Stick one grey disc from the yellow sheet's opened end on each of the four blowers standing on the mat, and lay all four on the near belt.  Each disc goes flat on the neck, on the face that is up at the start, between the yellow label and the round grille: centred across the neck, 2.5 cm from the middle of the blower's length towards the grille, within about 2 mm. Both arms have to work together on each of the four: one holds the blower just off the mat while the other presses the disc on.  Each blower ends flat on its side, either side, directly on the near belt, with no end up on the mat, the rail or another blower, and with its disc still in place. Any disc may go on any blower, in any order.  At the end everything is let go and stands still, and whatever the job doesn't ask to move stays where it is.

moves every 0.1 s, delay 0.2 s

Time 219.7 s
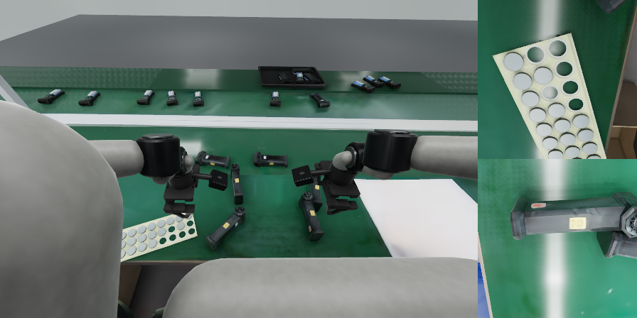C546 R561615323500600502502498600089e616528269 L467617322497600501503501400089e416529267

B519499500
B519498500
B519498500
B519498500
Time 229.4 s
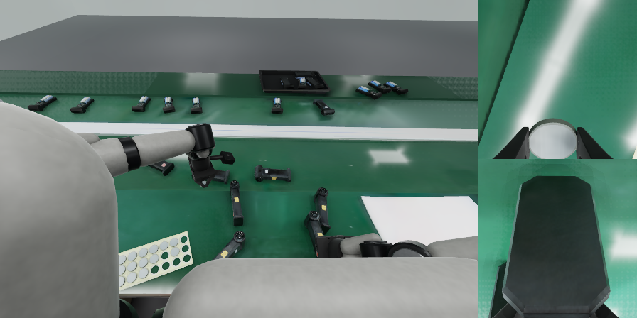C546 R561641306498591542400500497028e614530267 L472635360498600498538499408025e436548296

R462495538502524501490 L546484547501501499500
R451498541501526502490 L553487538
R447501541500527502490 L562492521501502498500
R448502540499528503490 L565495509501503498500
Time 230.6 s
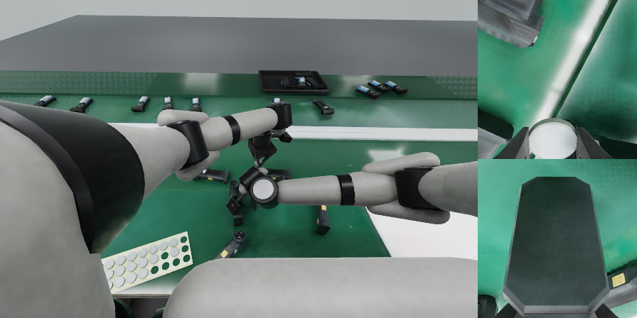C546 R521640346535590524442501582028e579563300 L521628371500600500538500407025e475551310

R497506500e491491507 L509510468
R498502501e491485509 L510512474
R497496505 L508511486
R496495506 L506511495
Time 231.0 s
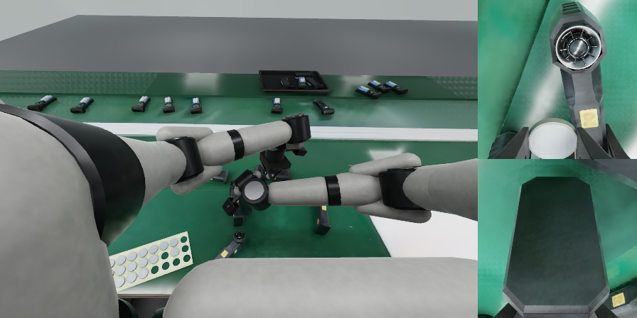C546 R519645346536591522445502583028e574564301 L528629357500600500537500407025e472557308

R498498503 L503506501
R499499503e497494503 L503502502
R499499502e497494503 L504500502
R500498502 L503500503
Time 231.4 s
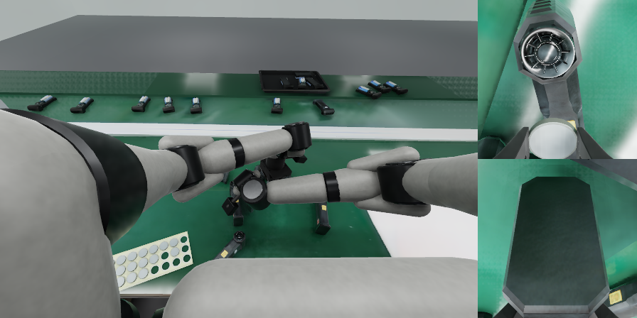C546 R519644347535591523445501583028e573562303 L528633354500600498538499408025e473561307

R500500499 L503500503
L502500503
L502500501
hold
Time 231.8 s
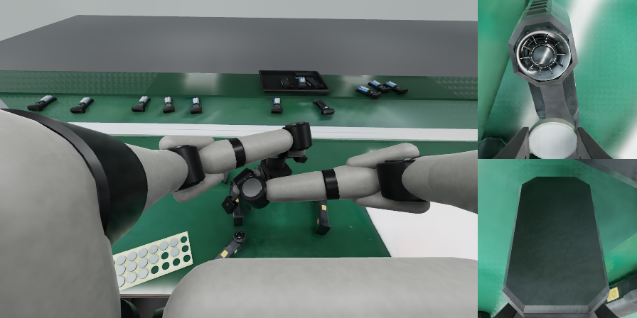C546 R519644347535591523445500584028e572561303 L528633354499600499538499408025e473561307

hold
hold
Le502486505
Le504472508
L499497502e507463509
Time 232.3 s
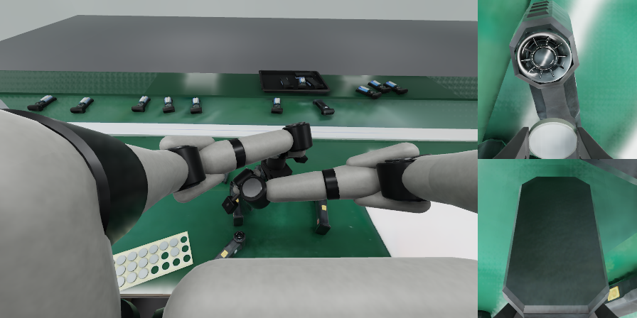C546 R519644347536591523445500584028e572560303 L529634354500600499538499407025e473560307

L499494508e510461507
L498495509503499501500e514460504
L494496514505498502500e517458502
L491495520507498502500e516462501
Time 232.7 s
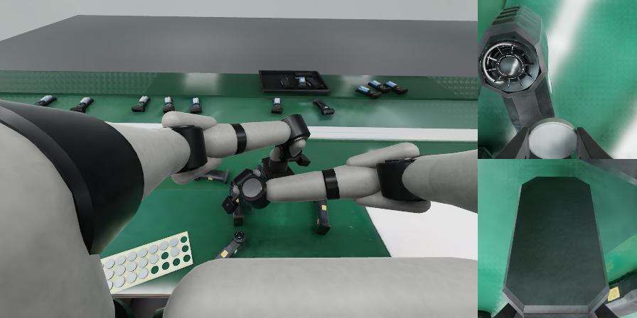C546 R519644347535591523445500584028e572560303 L531634350502600494536494407025e475550310

L493496515505498501500
L495498509503498501500
L496499508503498500500e510479499
L495499507503498501500e510479499
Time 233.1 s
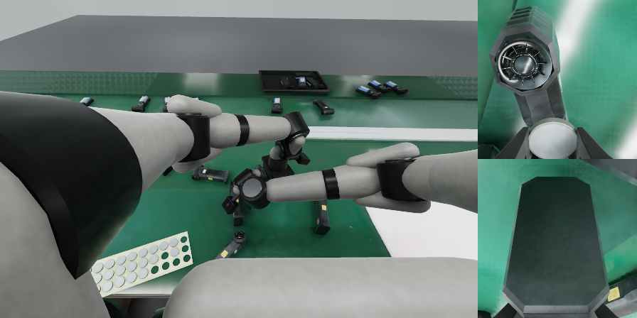C546 R519644347535591523445500584028e572560303 L530634353500600497536497407025e477544310

L495498509503497500500
L495497511504497500500
L496498506502498500500
L498500501
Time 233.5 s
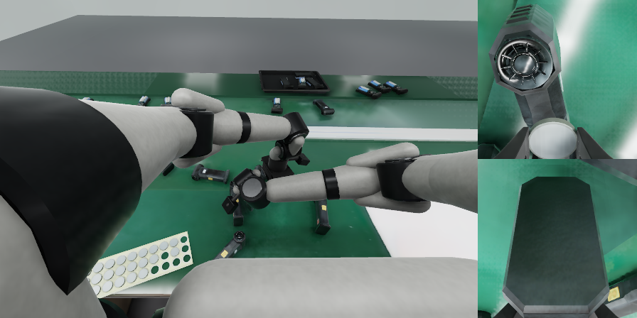C546 R519644347535591523445500584028e572560303 L530634353500600499536499407025e479542310

hold
hold
hold
hold
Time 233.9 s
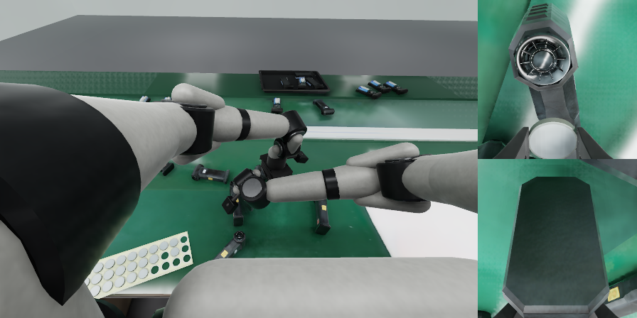C546 R519644347535591523445500584028e572560303 L529633354500600500537500407025e479540310

hold
hold
L502503500
L503506500
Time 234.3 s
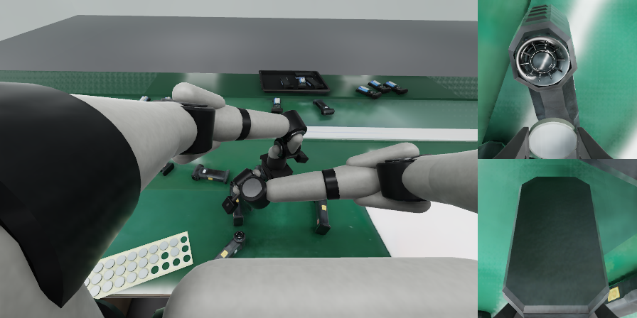C546 R519644347535591523445500584028e572560303 L529633354500600500538500407025e479540310

L504506500
L504505499
L502503499
L501502498
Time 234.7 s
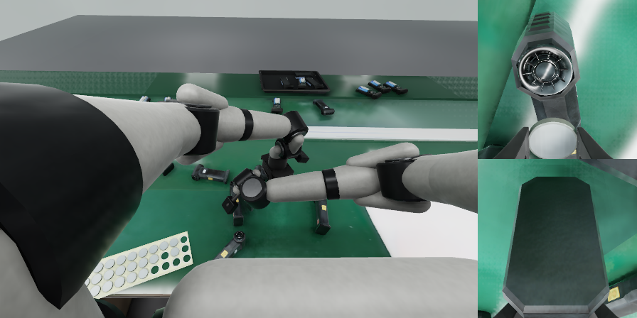C546 R519644347535591523445500584028e572560303 L530634355500600501538501407025e481540310

L500502498
L500502498
L500502499
hold
hold
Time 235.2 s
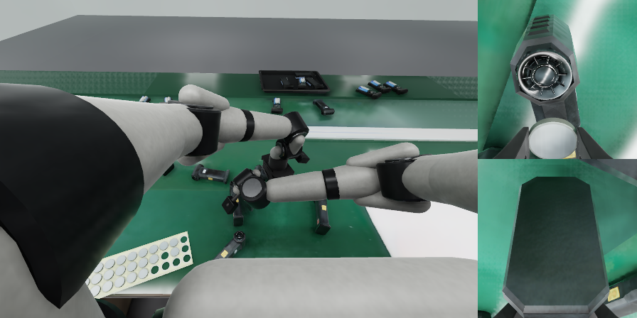C546 R519644347535591523445500584028e572560303 L531634355500600501538501407025e481541310

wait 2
L500501499
L500502499
L500504500
L500506500
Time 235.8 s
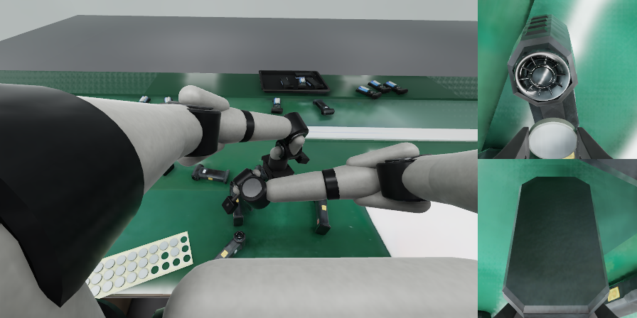C546 R519644347535591523445500584028e572560303 L531635355500600500538500407025e481541310

L500507500
L500507499
L500506499
L500505500
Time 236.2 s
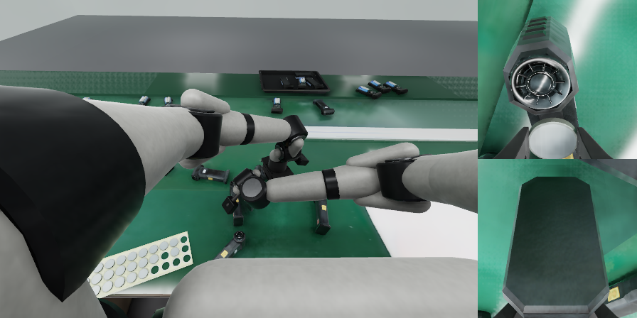C546 R519644347535591523445500584028e572560303 L531637355500600500538500407025e482542310

L500505500
L500505500
L500503500
hold
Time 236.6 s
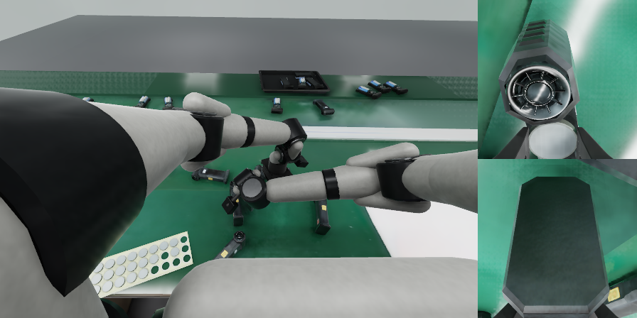C546 R519644347536591523445500584028e572560303 L531639355500600500538500407025e482543310

hold
hold
L499501500500500500525
L499501500500499500525
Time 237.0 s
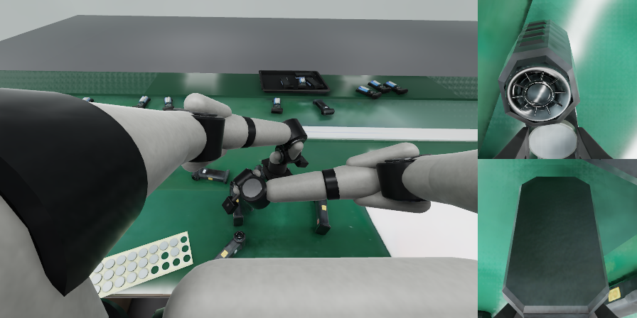C546 R519644347536591523445500584028e572560303 L531639355500600500538500407025e483544310

L499500500500499500517
hold
hold
hold
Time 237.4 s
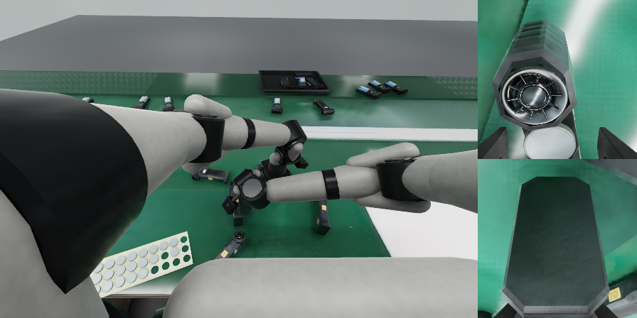C546 R519644347536591523445500584028e572560303 L531640354500600500538500407049e483544310

hold
hold
hold
L500496500
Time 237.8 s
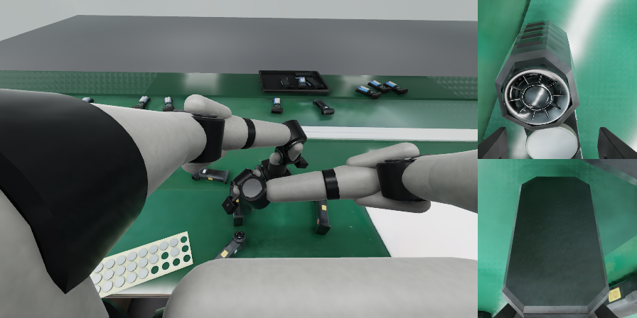C546 R519644347536591523445500584028e572560303 L531640354500600500538500407049e482544310

L500491499
L501483499
L498477502
L497484504
L497494503
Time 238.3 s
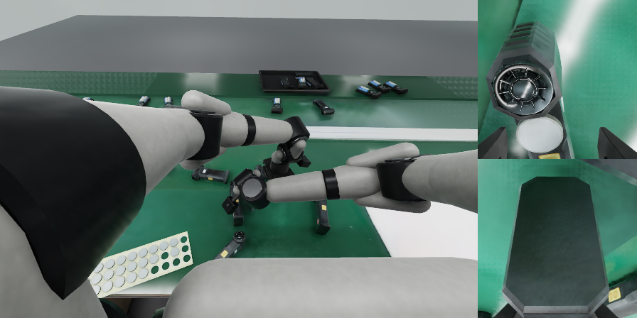C546 R519644347536591523445500584028e572560303 L532636353501600499537499407049e482542310

L498499501
L498501500
L498501500
hold
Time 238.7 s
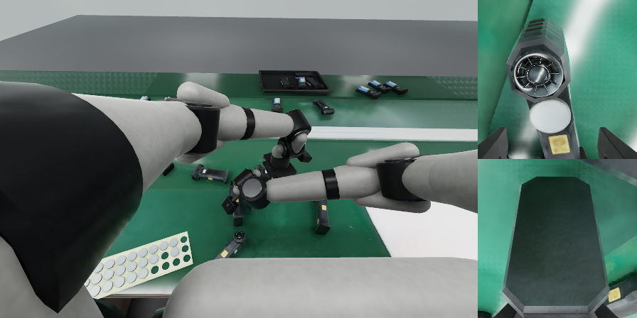C546 R519644347536591523445500584028e572560303 L532632354500600501537501407049e481540310

hold
L496499506499500500495
L494497511499500500495
L489493526501501500495
Re495492504 L487489537
Re494490505 L477488543
R500499503 L475488542
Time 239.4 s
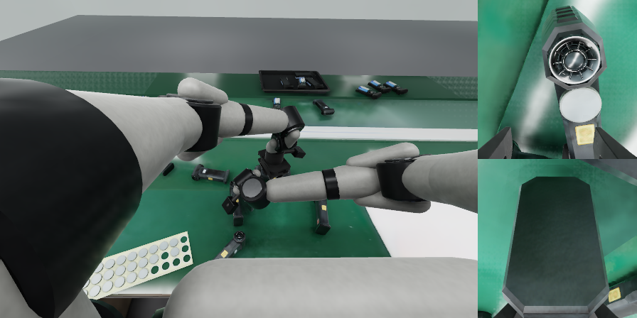C546 R519644347535591523445500584028e572560304 L527632361501600498539498408044e482538310

R501500503 L464491538
R501501501 L456494534500502500500
R502495500 L449498518
R502488500e499482505 L440502505
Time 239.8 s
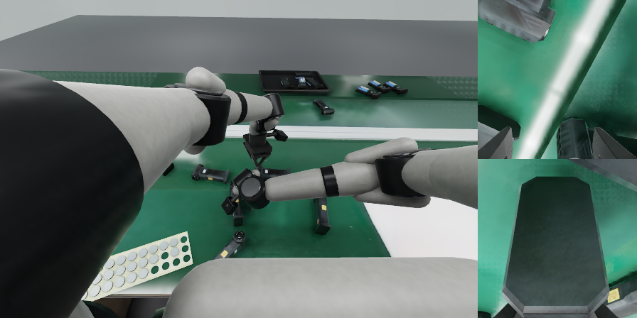C546 R519644347535591523445500583028e571558305 L514628376501600499537499407043e483534310

R514486504502502501490e507479503 L442506483
R526488510504503501490 L447507469
R546495514506506501490 L452508458
R559500517508509501490 L452508457501500501500
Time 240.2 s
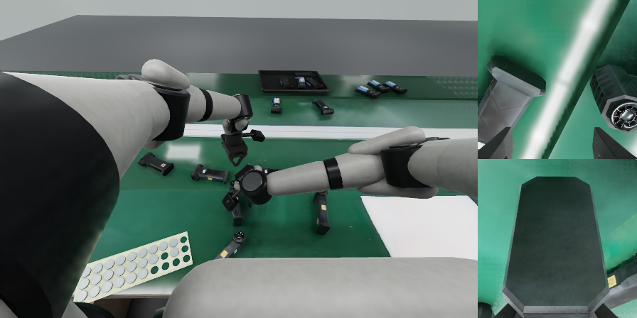C546 R520639348534591525445497584028e573553305 L494630374501600499536498407043e468532308

R566501519509510502490 L454508455
R566502518509510502490 L457509454
R566502517508509502490 L458508455
R566503516508509502490 L458509454
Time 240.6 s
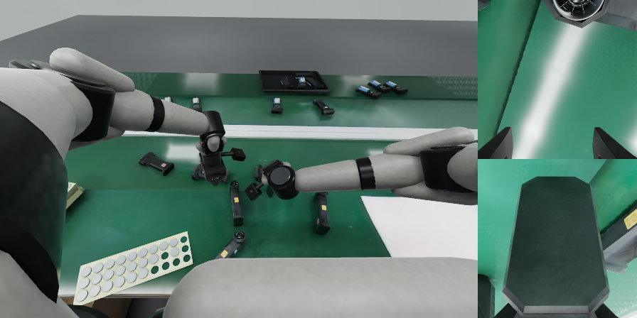C546 R541638357534588533455485588028e585551300 L477635354500600499535499406043e448526301

R565503516508508503490 L458509454
R565503516508509503490 L459509454
R565503516508509503490 L459508455
R564504516508508502490 L459508456
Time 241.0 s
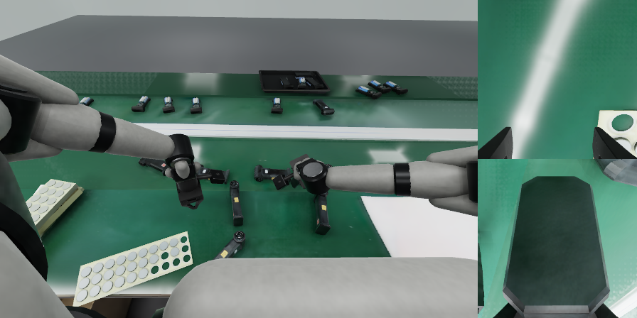C546 R566638366535585540467471590028e597550293 L461639334500600498535498406043e434522291

R566504515508509502490 L463511459502501500500
R566504515509509503490 L466514462
R564503516509509503490 L478519474
R564503515508509502490 L487525483
